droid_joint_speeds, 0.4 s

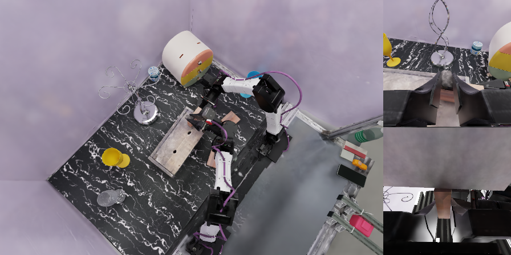R joints 2 119 77 -40 -86 99, 379 -122 188, -2 100 -8, -100 -2 0, 21. L joints -62 119 84 38 -73 2, 380 -67 239, 98 19 1, 19 -98 4, 22. Camera 207 161 1056, 16 -23 -96, -79 -62 1

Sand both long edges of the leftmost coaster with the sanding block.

[0.00, 0.00, 0.00, 0.00, 0.00, 0.00, 1.00, 0.00, 0.00, -0.01, -0.04, 0.59, -0.01, 1.00]
